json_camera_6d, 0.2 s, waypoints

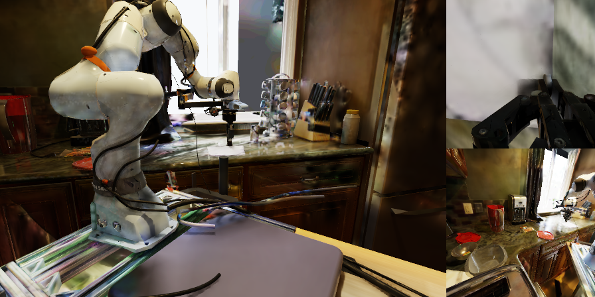R 33 -28 1212, -1 97 25, -12 -24 96, 9. Camera 295, 0 -97 -25
{"arm": {"position": [0.033, -0.028, 1.212], "rotation": [-0.992, 0.025, -0.122, -0.124, -0.244, 0.962], "gripper": 0.009}}

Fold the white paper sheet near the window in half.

{"arm": {"position": [0.032, -0.031, 1.211], "rotation": [-0.992, 0.028, -0.123, -0.126, -0.243, 0.962], "gripper": 0.000}}
